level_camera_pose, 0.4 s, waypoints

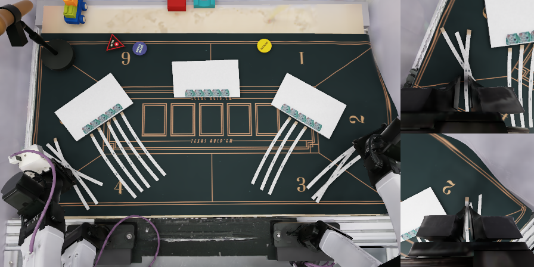R 504 759 68, 54 76 36, 55 1 -84, 8. L -413 792 -23, -30 77 57, 88 0 47, 20. Camera 813, 1 99 12, 100 -1 0
R626690267554576536555501416008 L397698244470577557588500547020

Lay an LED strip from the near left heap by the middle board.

R625687270553575539557501418001 L397698244470577557588500547019
